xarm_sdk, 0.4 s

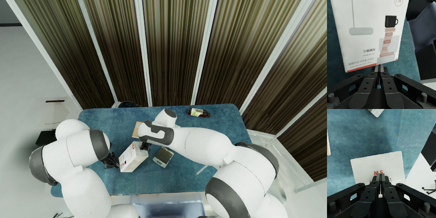R 388 161 216, -14 50 -86, -99 -15 7, 1. L 326 338 67, -26 -62 -74, -94 -1 33, 1. Camera -45 15 1099, 64 2 -77, 2 -100 -1
right.set_servo_cartesian([388.0, 161.1, 216.3, 175.3, 30.8, -83.7])
right.set_gripper_position(14)
left.set_servo_cartesian([325.8, 337.7, 67.5, 155.8, -35.5, -74.8])
left.set_gripper_position(13)

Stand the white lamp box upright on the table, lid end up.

right.set_servo_cartesian([371.6, 196.9, 207.1, 173.7, 31.1, -85.6])
right.set_gripper_position(4)
left.set_servo_cartesian([332.2, 330.9, 42.8, 152.9, -43.8, -73.6])
left.set_gripper_position(3)
